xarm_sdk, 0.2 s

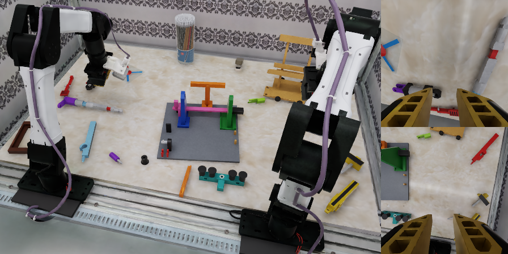R 233 -336 249, 41 6 -91, 17 -99 1, 25. L 393 326 79, 16 8 -98, -99 -4 -16, 29. Camera -433 -181 755, 69 17 -70, 23 -97 -1
right.set_servo_cartesian([233.4, -336.4, 248.8, 179.6, -24.5, 9.9])
right.set_gripper_position(228)
left.set_servo_cartesian([393.3, 325.6, 78.8, -170.7, 4.1, -86.7])
left.set_gripper_position(268)

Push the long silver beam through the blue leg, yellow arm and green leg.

right.set_servo_cartesian([233.2, -336.4, 248.7, 179.6, -24.5, 9.9])
right.set_gripper_position(229)
left.set_servo_cartesian([369.8, 365.8, 87.9, -172.5, 11.0, -88.5])
left.set_gripper_position(272)
